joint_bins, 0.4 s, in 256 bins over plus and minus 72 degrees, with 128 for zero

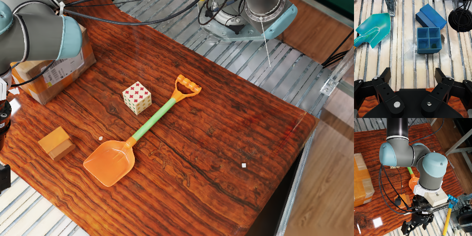R joints -16 -55 75 -139 -83 -10, 868 -87 101, 50 -2 -86, -3 -100 0, 88. Camera 774 341 745, -40 -28 -87, -62 78 4

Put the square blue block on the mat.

125 146 112 113 133 128 254
